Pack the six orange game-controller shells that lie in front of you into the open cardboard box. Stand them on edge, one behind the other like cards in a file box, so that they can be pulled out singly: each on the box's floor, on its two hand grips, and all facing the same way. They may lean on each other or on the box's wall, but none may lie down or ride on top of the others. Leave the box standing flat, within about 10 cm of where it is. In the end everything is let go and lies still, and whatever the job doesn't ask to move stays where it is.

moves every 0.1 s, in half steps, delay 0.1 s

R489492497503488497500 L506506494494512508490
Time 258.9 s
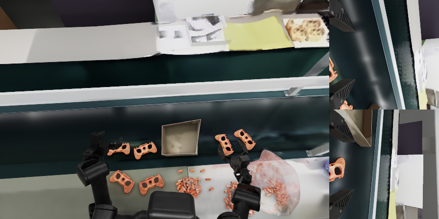C562 R597786353481529594598498521108e581775210 L428789363528558577595497468108e429782245

R479484492506478494500 L512510486489524518490
R480484489508474491500e562474483 L514514483486528521491
R479484487506474492500e569472485 L516518483486528521495
R477490486506472492500 L514518485486528521500
R476486489506472494500 L516516485486530521500
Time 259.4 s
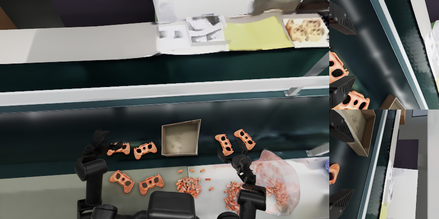C562 R590781351460524589590490543108e591771209 L432792359533571562584508446098e414776248

R480486489506474492500 L514514485486530521500
R479480494508476491500 L514514485486528521500
R479480494508474493500 L516514485486528521500
R477480492508474493500 L516514485486528521500
R477480492508474493500 L514512485486530521500
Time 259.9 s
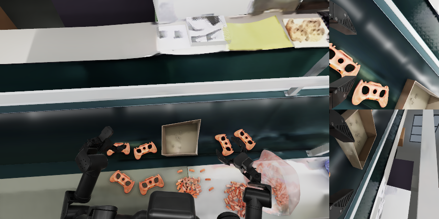C562 R584776348442522578576481562108e599769212 L435795355532584543565513425098e400766255

R475480493508472493500 L512512486486530521500
R477480494508474493500 L512512486486528521500
R477480492508474493500 L514514485486528521500
R475480493508474493500 L514514485486530523500
R475480495508474491500 L512512486486530523500
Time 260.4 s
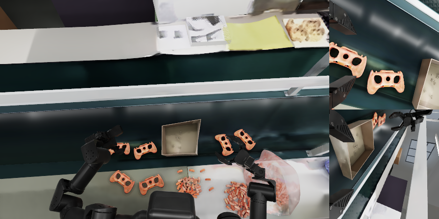C562 R577771345425520563557472577108e605767218 L438798351524594523540512409098e392755265

R475480493508472491500 L512512486487528521500e485452546
R475478493508472493500 L513512488487528521500e489452545
R487486498505486496500 L505506494491516513500
R489488499505488496500 L506506494493514511500
R484488495505482496500 L505508490491518513500
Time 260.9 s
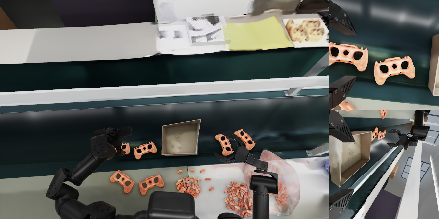C562 R572768343416522549540465585108e609765226 L441800348513599510520508402098e390746274

R485486498505484496500 L508508491491518513500e501470529
R492490500503492497500 L505504496496510507500e494470523
R493492498504492499500 L499500498498508507500
R491492497504490499500 L505504494494510508500
R489492499503490497500 L506506494494512508500
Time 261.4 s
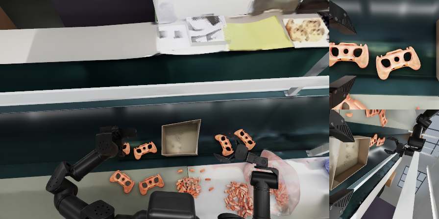C562 R569765342411522540530461587108e611764230 L442802346505600504508503400098e390742279

R489490497503488497500 L507506496494512508500e503476522
R491490497503488497500 L505504494494510508500e501470523
R496494499501494498500 L498500501498506507500
hold
hold
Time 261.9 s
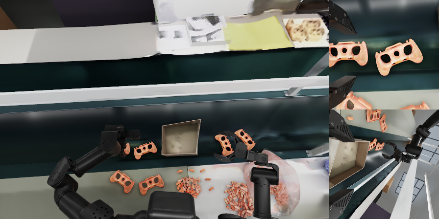C562 R568764341409524535523459588108e612763234 L443802345500600500501500400098e391739283

hold
hold
L500520500
L500540500
L500546494
L500540494
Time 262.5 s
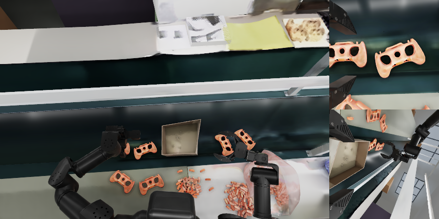C562 R568764341409524535523459588108e612763234 L443808345500600501500501400098e392740282

L501532496e501496502
L501520498e497490505
L496512501
L496514501
L498516499
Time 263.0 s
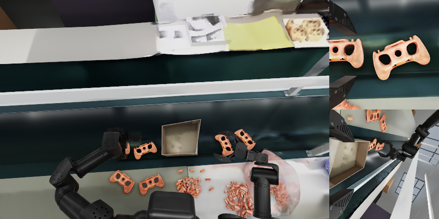C562 R568764341409524535523459588108e612763234 L443813345500600500500500400098e392740283

L501516498
L501516498
L501516498
L499514498
L499510498
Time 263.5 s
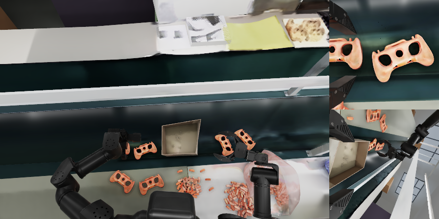C562 R568764341409524535523459588108e612763234 L443817345500600500500500400098e393741282

L499504498
hold
hold
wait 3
L501502498500500500460
L501502498500500500460
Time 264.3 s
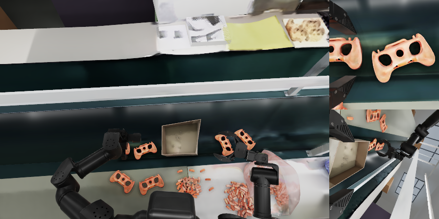C562 R568764341409524535523459588108e612763234 L443817345500600500500500400093e393742282

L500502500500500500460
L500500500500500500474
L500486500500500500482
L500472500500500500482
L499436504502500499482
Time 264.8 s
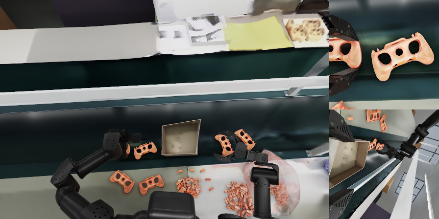C562 R568764341409524535523459588108e612763234 L443815344500600499500499400068e392741282

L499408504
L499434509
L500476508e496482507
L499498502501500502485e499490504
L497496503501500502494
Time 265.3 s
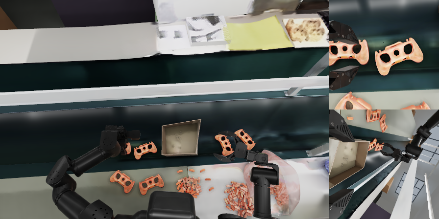C562 R568764341409524535523459588108e612763234 L443804345500600500500500400052e391736283

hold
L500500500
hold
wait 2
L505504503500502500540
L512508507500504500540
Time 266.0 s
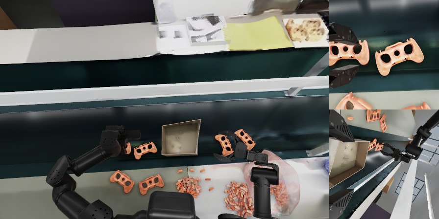C562 R568764341409524535523459588108e612763234 L444804345500600500500500400058e391736284

L510526505500504500539
L503538503500502500521
L499542496498500501509
L501526496e501498502
L501520496e499494502
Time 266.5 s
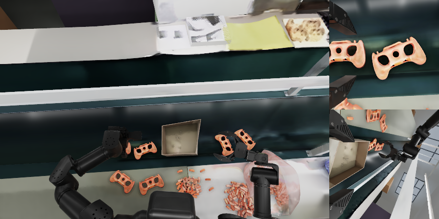C562 R568764341409524535523459588108e612763234 L445811345501600500498500400097e392738284

L496516501
L498520499
L501518498
L501516498
L502514499
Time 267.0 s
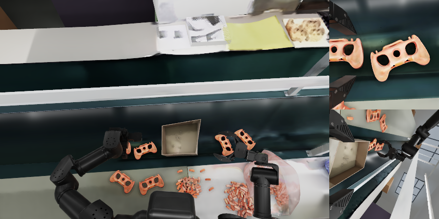C562 R568764341409524535523459588108e612763234 L445815346500600500499500400097e393739284

L501516498
L501516498
L501510498
L501504498
hold
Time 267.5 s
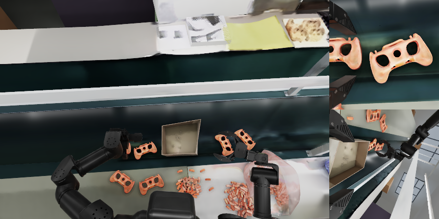C562 R568764341409524535523459588108e612763234 L445817346500600500499500400097e393739284

hold
hold
L501504498500500500460
L500506500500500500460
L500504500500500500460
L500502500500500500474
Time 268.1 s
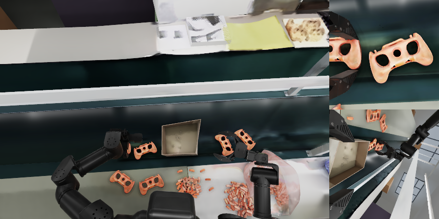C562 R568764341409524535523459588108e612763234 L445818346500600500499500400068e393740284

L500500500500500500482
L500500500500500500482
L500502500500500500482
hold
L500486500
L500472500
L501436502
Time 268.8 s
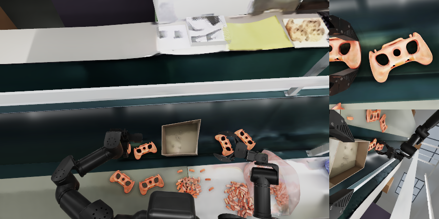C562 R568764341409524535523459588108e612763234 L445816345500600499498499400068e393739284

L499408504
L500434508
L501474510
L501496502
hold
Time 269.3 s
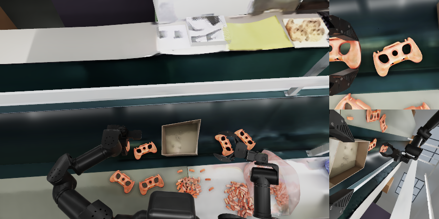C562 R568764341409524535523459588108e612763235 L445804346500600500499500400068e391734284

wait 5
R491496499504492499460 L515488489503514491490
R484492495505486496460 L533478479505528484490
R479490494505484496460 L537472476509532481490
R481490493505482496460 L540474475509532481490
R481490493505482496472e517482528 L536474474507530483490
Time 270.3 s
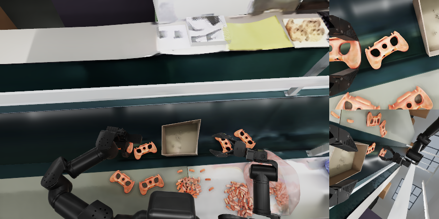C562 R564762339406525525511455589062e613762239 L453799341514599504477507403068e387732280

R482488495505484496482e522476525 L538474474507532481490
R481492493505484494492 L538472474509532481490
R479492494505482494500 L536472474509530481490
R479490494505482496500 L538474474507532481490
R482488495505484496500e517476528 L537474476507532481490
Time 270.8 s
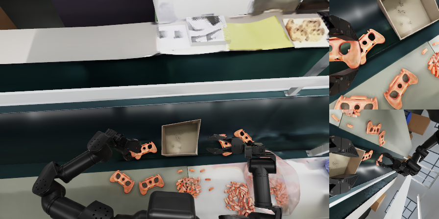C562 R559760337405528511496451587044e615758246 L463792334532595503452519415068e382730274

R480490496505484496500e521470527 L537474476509530481490
R483494493505482494500 L535474477509530481490
R481492491505482494500 L536474474507530481490
R480490496505484496500e509478531 L537474476507530481490
R479490494505484496500e511472530 L539474476507530481490
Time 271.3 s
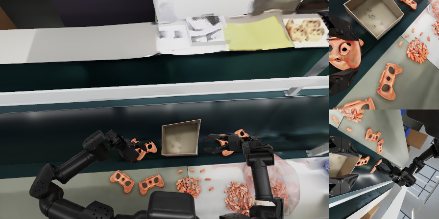C562 R553757335405531498481447583044e617754254 L473785327548588498434535434068e382729273

R483494493505482494500 L539474478507530481490
R479490494505482494500 L539474478509532481490
R478488496505484496500e502478533 L539472478509532481490
R479488494505484496500e506472532 L539472478507530481490
R483492493505484494500 L537472478507530481490
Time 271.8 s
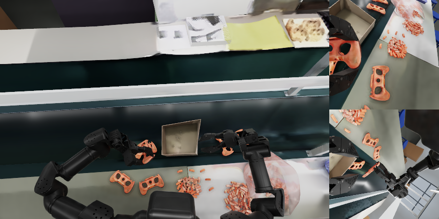C562 R549754333408535485466445577044e617749261 L484779320560579487425551458068e385733277

R481492493505482496500 L537472476507530481490
R479490494505482496500 L539472478509532481490e532534524
R478488496505484496500e500472534 L539470478508532479490e537536526
R478488496505484496500e504466534 L539472478506530479490
R484494495505482494500 L537474478507530481490
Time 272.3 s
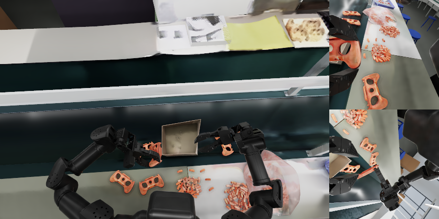C562 R544752331412540473453444568044e616745269 L494772313568569473427566484068e393740284

R481492493505482494500 L540472475507532481490
R477490492505482496500 L540472475507532481490
R479490492505482494500 L539472476506530479490
R476500491505486494500 L539474476507530481490
R474504489505490496500 L539476476507532481490
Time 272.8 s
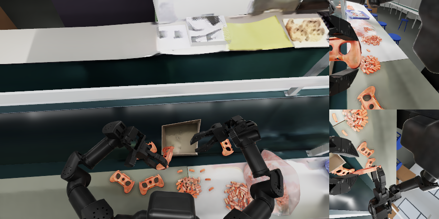C562 R539750329419544462442443558044e615738276 L504765306569559458438578509068e406744293

R471510486501494498500e501484510 L538472474507532481490
R471512486e507480504 L539474476507532481490
R474520483 L523484487505518488490
R469522482 L508496498
R472520483
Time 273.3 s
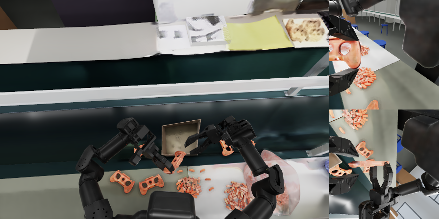C562 R531753326420545460440443556044e615735278 L511760301565553447451584524068e417746299

R481516485
R484512488e505486503
R486512490e506484505
R491510492
R489508493
